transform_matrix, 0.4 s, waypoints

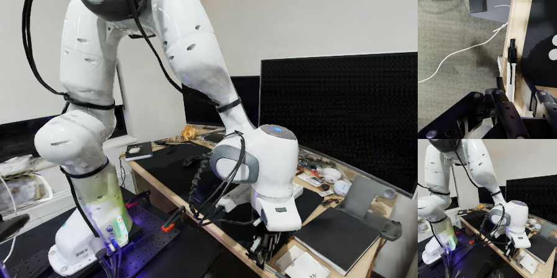R 440 163 27, -2 -2 -100, 13 99 -2, 28. Camera 565 -211 502, -56 75 -35, 81 59 -5
matrix: -0.991 0.128 -0.022 0.440 0.129 0.991 -0.020 0.163 0.019 -0.022 -1.000 0.027; gripper: 0.028

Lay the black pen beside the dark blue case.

matrix: -0.992 0.126 -0.005 0.444 0.126 0.992 -0.008 0.165 0.004 -0.009 -1.000 0.016
